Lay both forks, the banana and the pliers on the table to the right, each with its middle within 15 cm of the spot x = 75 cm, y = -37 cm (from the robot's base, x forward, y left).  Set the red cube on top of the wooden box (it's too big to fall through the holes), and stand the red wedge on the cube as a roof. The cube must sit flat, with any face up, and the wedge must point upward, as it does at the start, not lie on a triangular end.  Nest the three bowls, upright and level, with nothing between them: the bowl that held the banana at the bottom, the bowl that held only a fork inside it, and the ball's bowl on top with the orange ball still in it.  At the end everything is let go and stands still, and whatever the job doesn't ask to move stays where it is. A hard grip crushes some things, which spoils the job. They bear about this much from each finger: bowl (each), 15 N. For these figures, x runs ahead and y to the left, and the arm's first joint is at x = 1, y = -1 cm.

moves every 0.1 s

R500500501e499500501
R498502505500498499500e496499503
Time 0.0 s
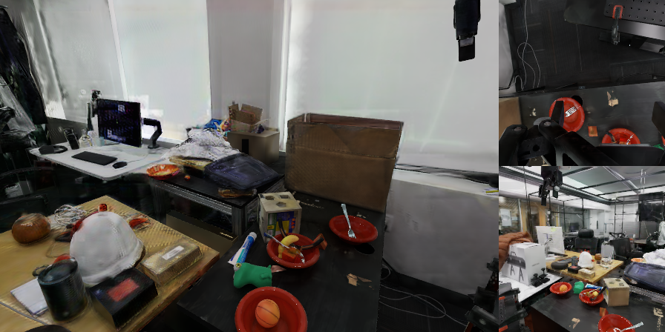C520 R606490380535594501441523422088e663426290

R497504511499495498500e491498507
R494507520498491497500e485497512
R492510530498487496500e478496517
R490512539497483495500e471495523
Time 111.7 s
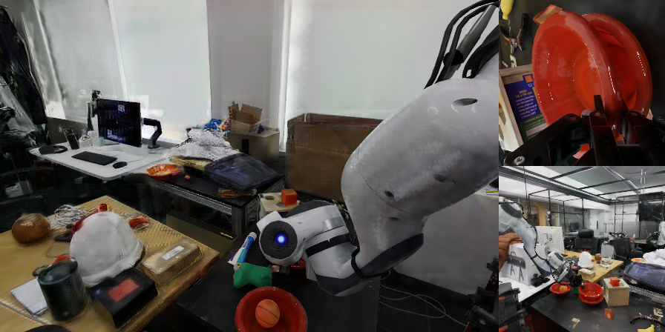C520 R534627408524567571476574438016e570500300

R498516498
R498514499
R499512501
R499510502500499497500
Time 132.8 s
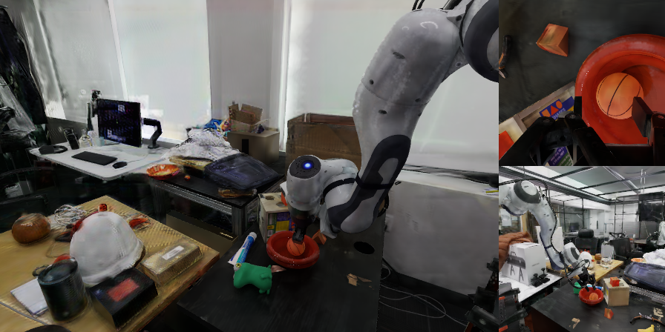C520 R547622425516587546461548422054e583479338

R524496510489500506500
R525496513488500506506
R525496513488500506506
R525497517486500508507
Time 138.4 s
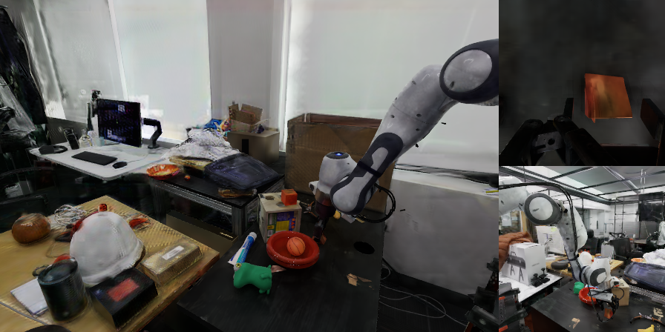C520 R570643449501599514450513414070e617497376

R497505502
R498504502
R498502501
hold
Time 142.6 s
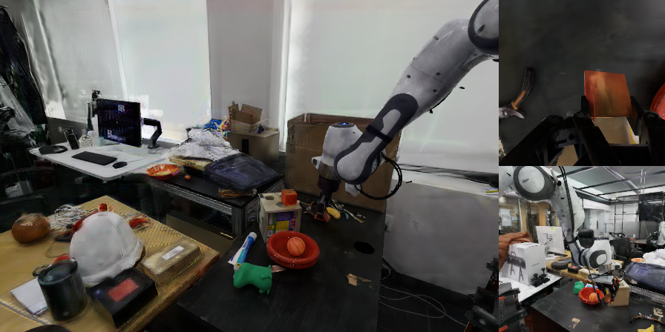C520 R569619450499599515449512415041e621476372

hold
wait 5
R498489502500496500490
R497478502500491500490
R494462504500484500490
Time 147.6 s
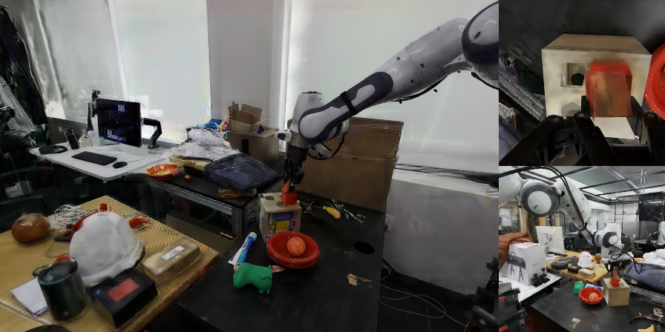C520 R539597463490599511518512402044e620485375

R501499498500499500523
R501499498499500500517
R501499498499500500508
R501499498
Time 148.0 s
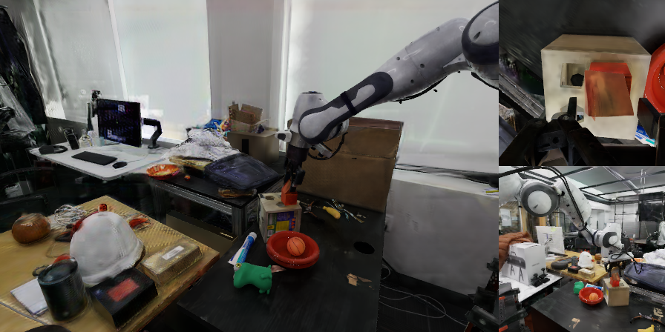C520 R539597463490599510519512402064e620485375

hold
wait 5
R500488498
R501475498
R506458492
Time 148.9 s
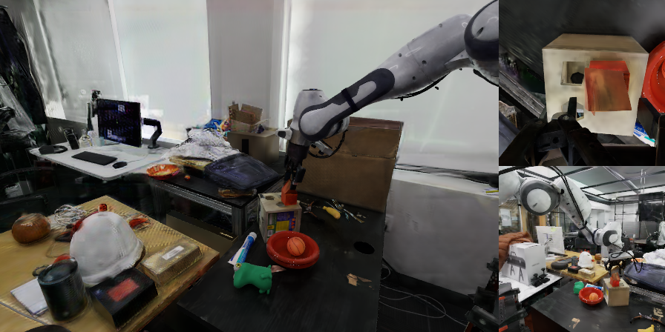C520 R539594462489599510519512402064e621482374

R511446485
R519444473
R527447463
R528459461
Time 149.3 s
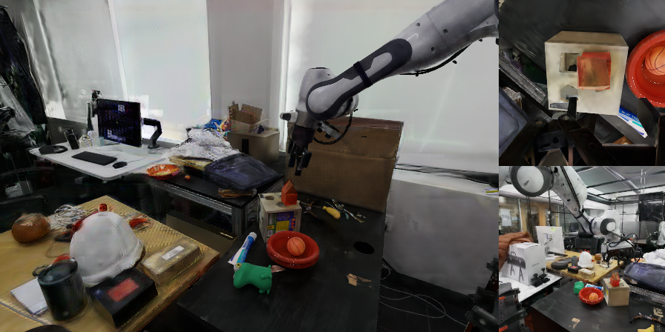C520 R543578457489599510519512403064e626469370

R527469464
R518483475
R509492486
R501498495502501503500
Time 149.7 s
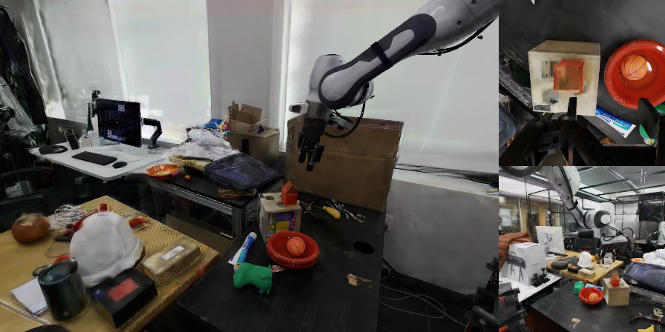C520 R550572449492599508520510403064e630458365

R497500500502501503500
R495500503502501503500
R495499504501501503500
R496498504
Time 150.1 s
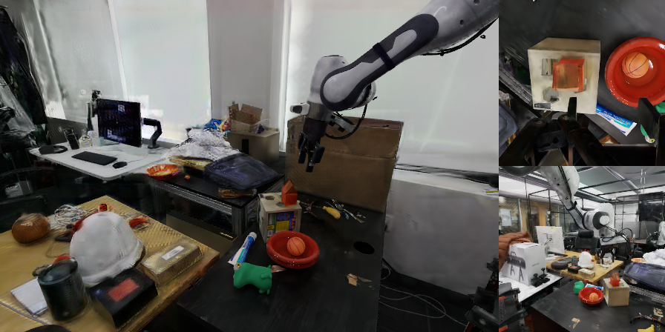C520 R549572449490599509519511403064e631457365

R498499503
R499499502
hold
hold
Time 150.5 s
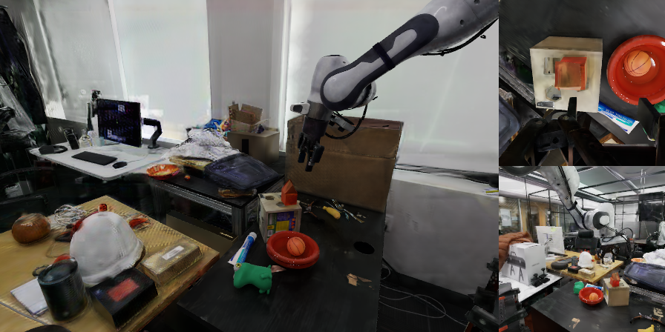C520 R549572449489599510519512402064e631457365

hold
hold
hold
hold
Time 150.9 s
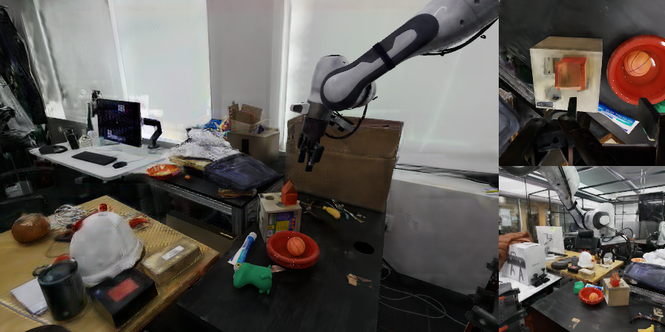C520 R549572449489599510519512402064e631457365

hold
hold
hold
hold
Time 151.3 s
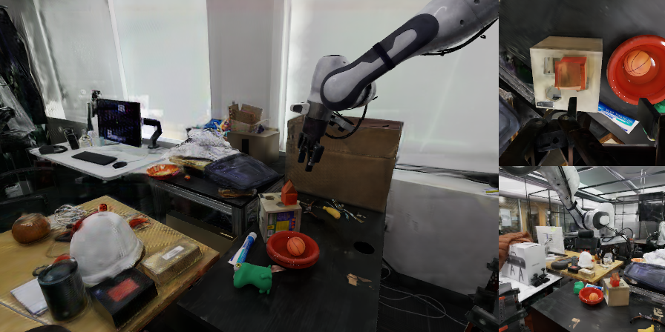C520 R549572449489599510519512402064e631457365

hold
hold
hold
hold
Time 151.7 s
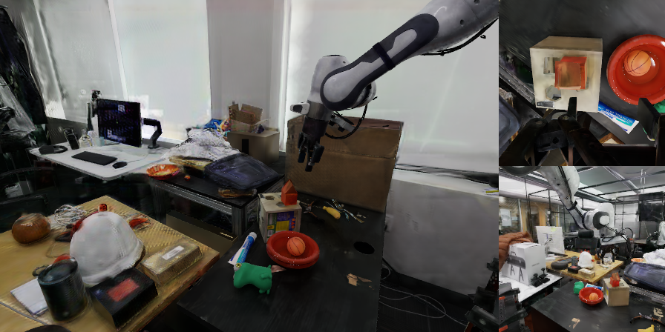C520 R549572449489599510519512402064e631457365

done
